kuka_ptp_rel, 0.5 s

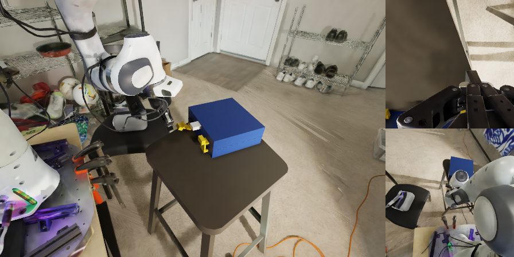R joints 11 15 -9 -153 -24 180 35, 454 38 -32, 21 -4 -98, 13 99 -2, 0. Camera 223 -494 441, 41 65 -64, 86 -52 3

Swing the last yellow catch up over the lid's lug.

PTP_REL {A1 -1.11, A2 1.27, A3 0.98, A4 1.38, A5 0.47, A6 -0.08, A7 -0.60}
